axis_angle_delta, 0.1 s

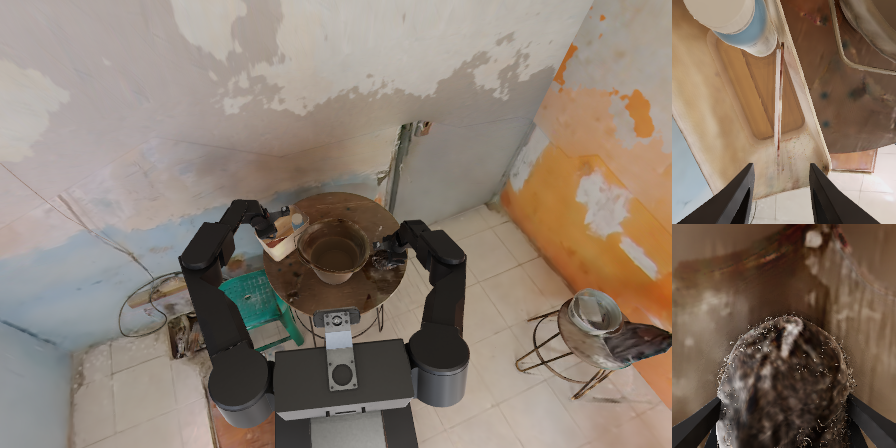R 533 -233 24, 4 36 -93, 100 6 7, 71. L 601 204 177, 12 -18 -98, -95 -30 -6, 37. Camera -164 7 1325, 56 -3 -83, -10 -99 -3

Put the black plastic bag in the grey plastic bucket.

right position: 0.0 0.0 0.0; gripper: 3.1
left gripper: 3.7
